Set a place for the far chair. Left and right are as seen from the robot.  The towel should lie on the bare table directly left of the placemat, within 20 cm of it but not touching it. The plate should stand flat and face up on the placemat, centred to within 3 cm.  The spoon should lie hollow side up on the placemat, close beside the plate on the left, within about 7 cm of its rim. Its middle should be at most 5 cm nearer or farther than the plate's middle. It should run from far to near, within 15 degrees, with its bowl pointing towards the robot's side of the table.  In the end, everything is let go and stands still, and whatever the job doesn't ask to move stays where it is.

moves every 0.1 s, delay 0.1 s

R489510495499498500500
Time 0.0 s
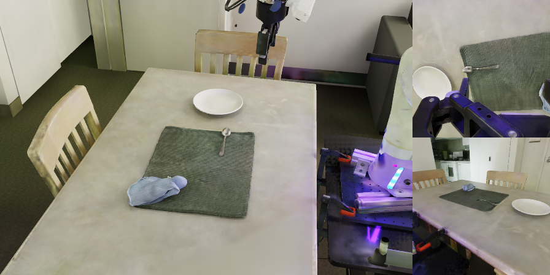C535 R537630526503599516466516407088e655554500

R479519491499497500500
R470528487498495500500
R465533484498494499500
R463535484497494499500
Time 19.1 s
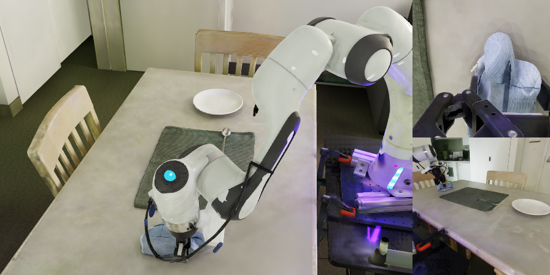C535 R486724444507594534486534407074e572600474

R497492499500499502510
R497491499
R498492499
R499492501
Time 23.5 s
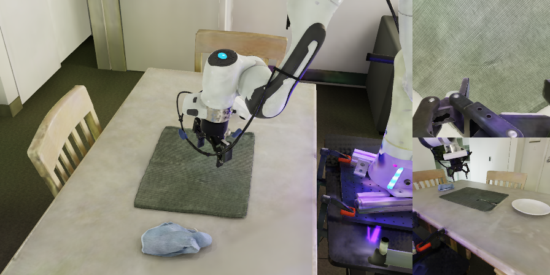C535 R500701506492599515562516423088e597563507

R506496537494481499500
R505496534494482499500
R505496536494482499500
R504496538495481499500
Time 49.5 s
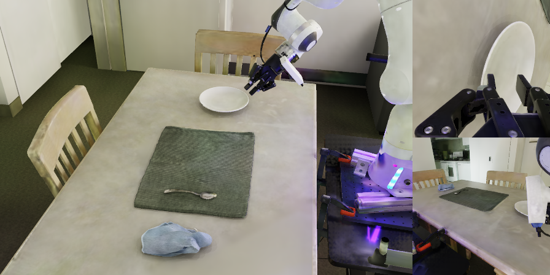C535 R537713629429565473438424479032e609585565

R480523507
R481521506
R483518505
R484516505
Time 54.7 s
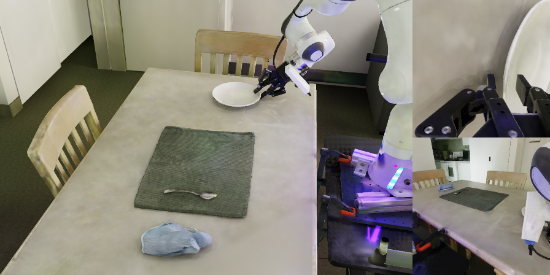C535 R548723640426567494433426496032e611588569

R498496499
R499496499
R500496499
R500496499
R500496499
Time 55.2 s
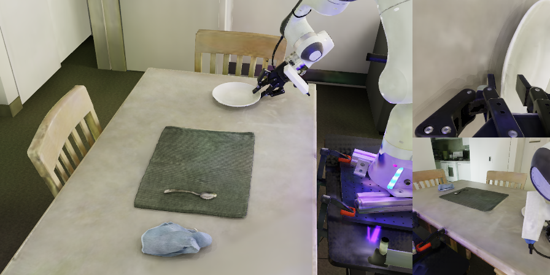C535 R547723640426567494433426496032e611588569

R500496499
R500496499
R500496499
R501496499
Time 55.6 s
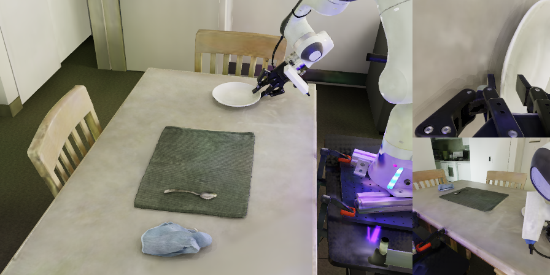C535 R547723640426567494433426495032e611588569

R501496498
R501496498
R501496498
R501496498500500501468
R501496498500500501468
R501496498499500500472
R501497498499500500482
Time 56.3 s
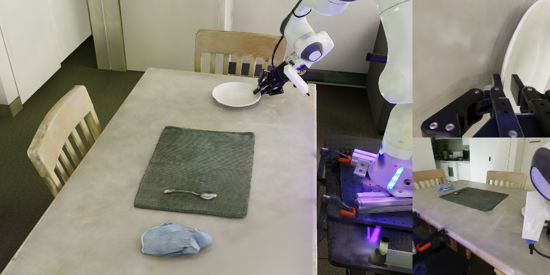C535 R547722640426567495433426495014e611588569

R501497498499500500491
R501499497499500500491
R502501497499500499491
R502503497
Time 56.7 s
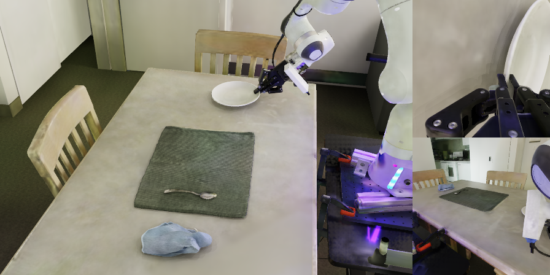C535 R547721641425566495434425495008e611588568

R502503498
R501503498
R501503498
R501491499
R501480499
R501462499
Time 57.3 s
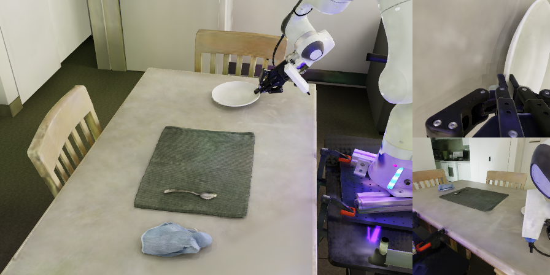C535 R547720640425566494434425495008e611587568

R501448499
R501455499500499499493
R500466501500500500493
R498477501500500501493
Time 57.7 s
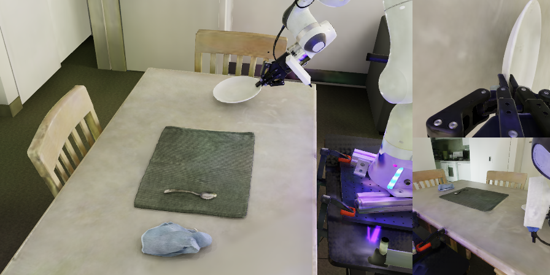C535 R548711640426567494433426495007e613582564

R498486501
R497490502
R496490503
R496489504
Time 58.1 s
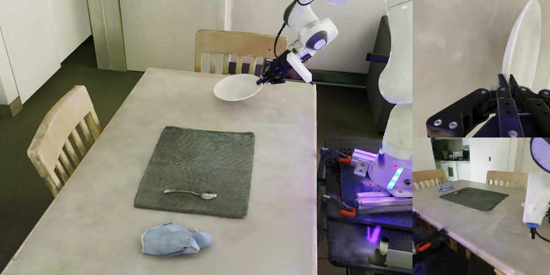C535 R548710639426567494433426496006e614579563

R496490504
R496493503
R498497503
R499500502
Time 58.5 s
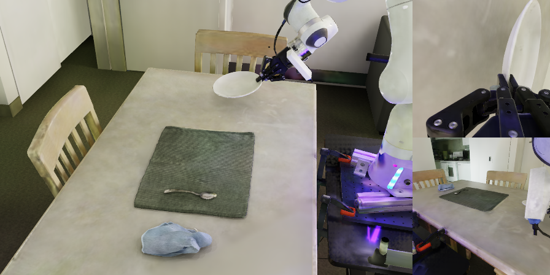C535 R548707639425566494434425495006e614579562

R500502502
R500503502
R499503502
R499503502
R499503502
R499503502
R499503502
R499503501
R499502501
hold
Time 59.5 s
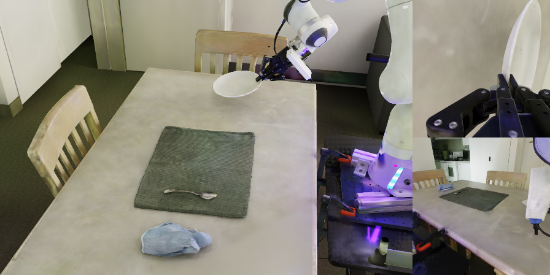C535 R547707640425566494434425495006e614579562

hold
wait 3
R494496486500498500494
R488492473500496500494
R483488460500494500493
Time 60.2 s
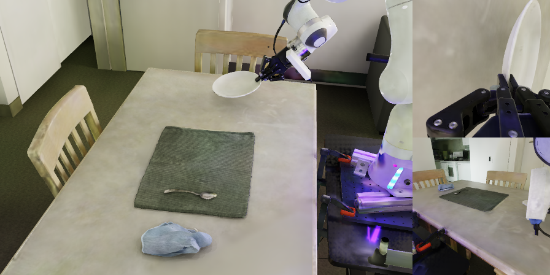C535 R546707639425566493434425495006e613579562

R487488462501494499494
R489488456501493499494
R491488454502492499493
R491489449502491499494
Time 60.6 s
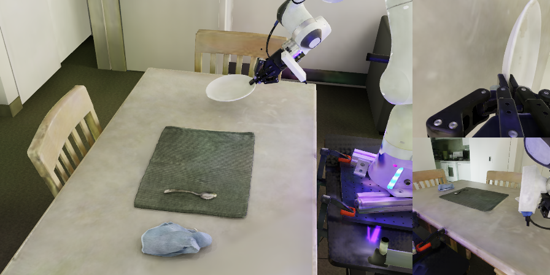C535 R540706631426566488435425492006e611577559

R495491456502493499494
R494492454503492499494
R493493452503490500494
R492494448504489500494
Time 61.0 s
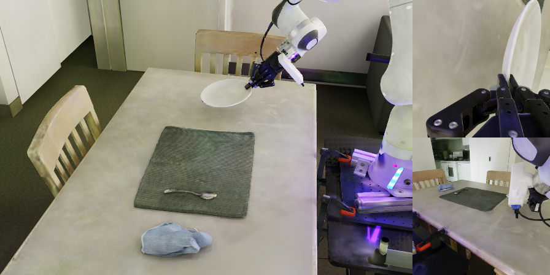C535 R535705619427566481435425488006e610575556

R495494456504491499494
R494493455504490499494
R494493454504489499494
R492494451504488500494
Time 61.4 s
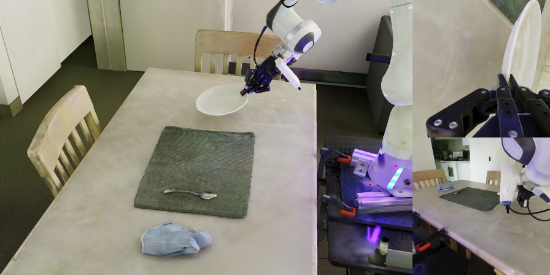C535 R530705607429565474437424482006e609573553

R495494458504490500494
R495495456504490500494
R494494455504489500493
R493494451504487500494
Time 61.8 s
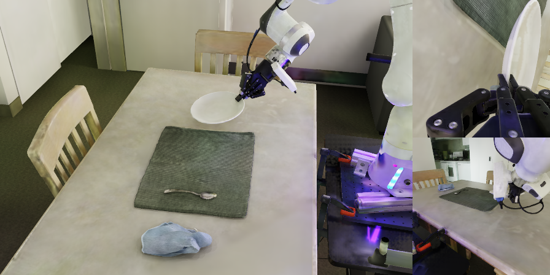C535 R525705596432565467439424476006e607572550

R496494458504489500493
R495494457504489500494
R494494456504489500494
R493495452504488500494
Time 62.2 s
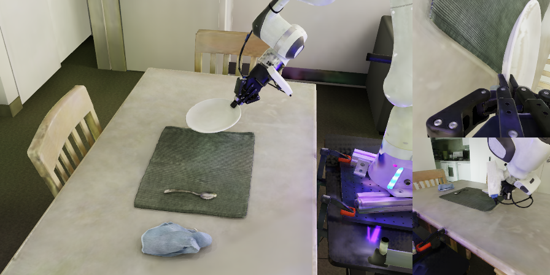C535 R520705584436565460442424469006e606571547

R496495459504490500494
R496495458504490500494
R495495458504489500494
R494496454504489501494
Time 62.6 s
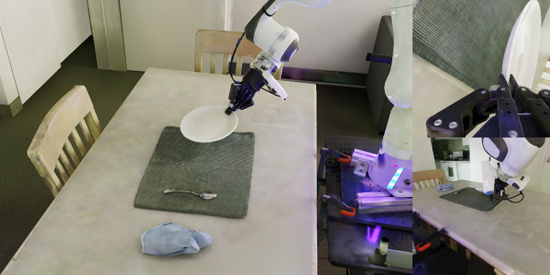C535 R515704572440565454446424464006e603570545

R496496462504490501493
R496497460505491501493
R495497459505491500493
R494497456505490500493
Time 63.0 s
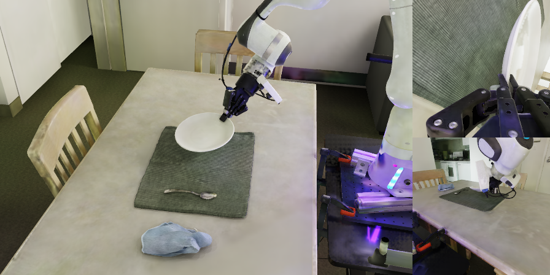C535 R510704561444564448450424460007e601570542

R496497463505492500493
R498509467505492500493
R500518472504493500493
R501525475504493500493
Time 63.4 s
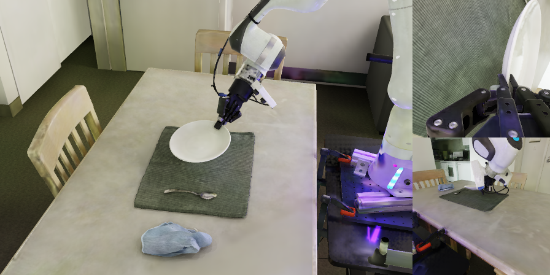C535 R506705550448565444453424455007e599570540

R501528479504494501493
R501529487504496501493
R500526494503497502493
R499523500503499502493
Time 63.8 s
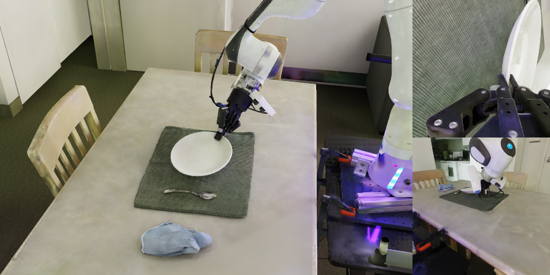C535 R506711543453566442455425452007e595573540

R498519502503500502493
R497516503503500502493
R497514502503500503493
R497513502503500503493
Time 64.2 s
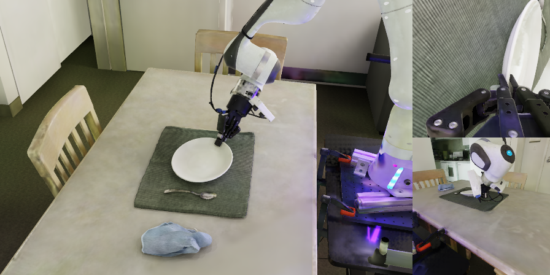C535 R506716543454566441455425451006e593576543

R499515501503501503494
R500516501503501502494
R500514501503501502494
R501513501503501501494
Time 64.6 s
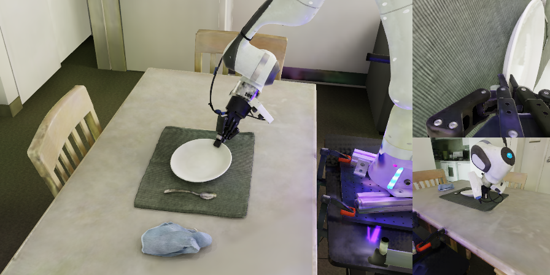C535 R505717543453566441456425451006e592577543

R501511501503501501494
R501511501503501501494
R501511501503501501494
R501511501503501501494
R502510501503500501494
